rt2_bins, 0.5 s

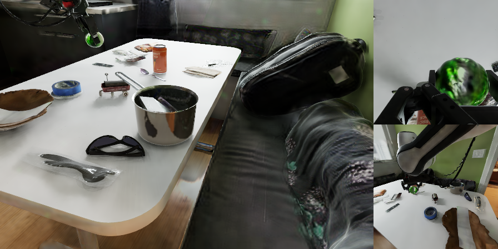R 750 391 162, 31 -2 -95, 14 99 2, 66. Camera 272 -507 356, 66 56 -50, 66 -75 4

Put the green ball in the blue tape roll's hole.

0 84 119 129 127 128 112 181
